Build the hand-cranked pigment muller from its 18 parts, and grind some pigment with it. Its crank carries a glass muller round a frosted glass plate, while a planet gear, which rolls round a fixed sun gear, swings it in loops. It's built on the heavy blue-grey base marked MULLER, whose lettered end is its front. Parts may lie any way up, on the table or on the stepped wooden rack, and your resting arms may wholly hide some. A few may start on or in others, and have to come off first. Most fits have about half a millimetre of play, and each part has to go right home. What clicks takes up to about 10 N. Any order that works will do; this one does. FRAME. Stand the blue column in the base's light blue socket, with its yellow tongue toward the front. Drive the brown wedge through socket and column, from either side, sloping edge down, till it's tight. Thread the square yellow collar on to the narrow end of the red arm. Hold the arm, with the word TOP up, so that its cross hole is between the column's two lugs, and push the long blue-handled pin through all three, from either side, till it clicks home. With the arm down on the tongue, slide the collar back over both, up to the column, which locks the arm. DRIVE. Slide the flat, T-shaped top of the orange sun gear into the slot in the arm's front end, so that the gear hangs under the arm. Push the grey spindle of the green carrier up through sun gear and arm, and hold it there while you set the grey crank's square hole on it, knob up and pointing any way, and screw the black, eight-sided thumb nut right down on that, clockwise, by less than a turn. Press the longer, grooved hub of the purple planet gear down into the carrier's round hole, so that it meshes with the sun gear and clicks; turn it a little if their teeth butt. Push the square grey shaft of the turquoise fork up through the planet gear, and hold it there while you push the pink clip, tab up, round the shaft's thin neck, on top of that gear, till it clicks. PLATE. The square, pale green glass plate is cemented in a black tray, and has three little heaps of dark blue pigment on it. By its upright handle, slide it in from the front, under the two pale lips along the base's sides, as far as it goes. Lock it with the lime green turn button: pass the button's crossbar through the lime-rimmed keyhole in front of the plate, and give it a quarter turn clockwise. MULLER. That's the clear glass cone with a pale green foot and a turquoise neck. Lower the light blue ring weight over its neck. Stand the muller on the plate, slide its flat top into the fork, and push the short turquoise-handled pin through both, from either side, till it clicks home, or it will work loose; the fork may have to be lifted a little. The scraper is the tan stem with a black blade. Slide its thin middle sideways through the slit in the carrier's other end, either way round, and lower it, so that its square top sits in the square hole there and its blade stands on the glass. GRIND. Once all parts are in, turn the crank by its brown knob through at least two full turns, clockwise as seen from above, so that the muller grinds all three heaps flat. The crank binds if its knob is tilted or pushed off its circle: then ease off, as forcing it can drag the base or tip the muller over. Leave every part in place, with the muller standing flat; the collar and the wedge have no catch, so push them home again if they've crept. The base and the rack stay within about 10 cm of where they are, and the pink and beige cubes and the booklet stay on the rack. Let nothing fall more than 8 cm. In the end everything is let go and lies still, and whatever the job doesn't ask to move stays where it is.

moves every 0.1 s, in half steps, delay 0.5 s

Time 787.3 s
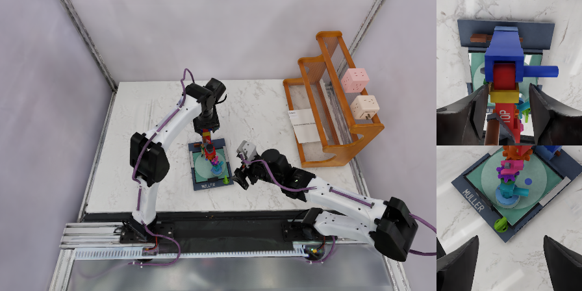C561 R514706338426548547554501584069 L486705380494595531598499520043

L499500494
L498498496
L500494500
L500492500
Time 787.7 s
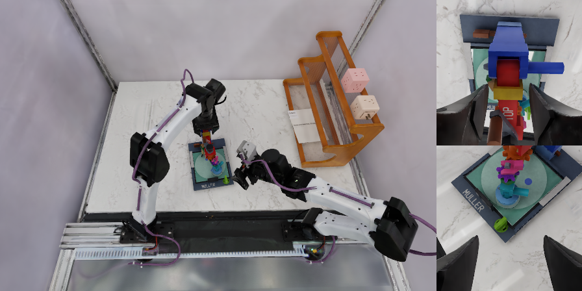C561 R514706338426548547554501584069 L486705378494596528598500520043

L500492500
L499492502
L499494502
L501496503
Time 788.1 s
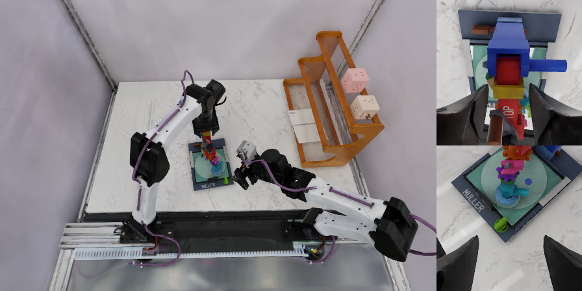C561 R514706338426548547554501584069 L486706377494596526598501520043

hold
hold
hold
hold
hold
